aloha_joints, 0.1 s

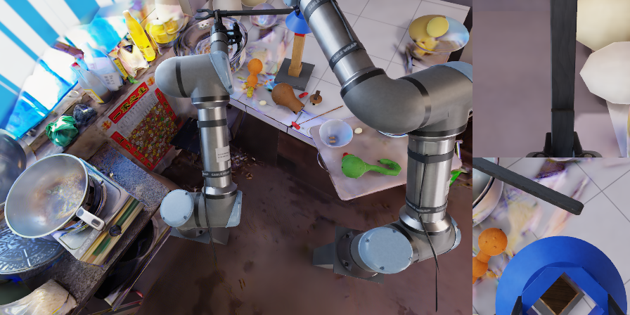R joints -60 -129 -42 -78 91 -3, 794 1 355, 29 19 -94, 54 -84 0, 67. L joints -77 -142 -85 46 93 89, 879 385 262, 96 27 0, 0 -1 -100, 17. Camera -108 3 973, 38 19 -91, 21 -97 -11
[-1.349, -2.477, -1.477, 0.810, 1.621, 1.558, 0.19, -1.043, -2.250, -0.740, -1.366, 1.593, -0.054, 0.77]

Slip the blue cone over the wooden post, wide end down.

[-1.349, -2.477, -1.477, 0.810, 1.621, 1.558, 0.00, -1.037, -2.262, -0.721, -1.374, 1.590, -0.049, 0.31]
